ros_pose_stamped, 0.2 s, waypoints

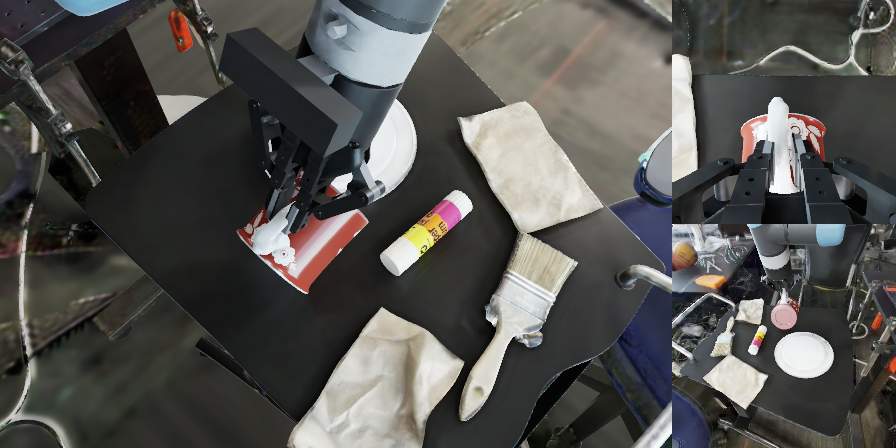R 515 -49 134, -8 -44 -89, -100 3 8, 12. Camera 691 -188 541, -30 34 -89, 75 66 0
pose: {position: {x: 0.5148, y: -0.0491, z: 0.1338}, orientation: {x: 0.686, y: -0.691, z: 0.132, w: 0.188}}
gripper: {position: 0.0123}

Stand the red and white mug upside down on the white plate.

pose: {position: {x: 0.5114, y: -0.0417, z: 0.1471}, orientation: {x: 0.730, y: -0.677, z: 0.027, w: 0.088}}
gripper: {position: 0.0000}
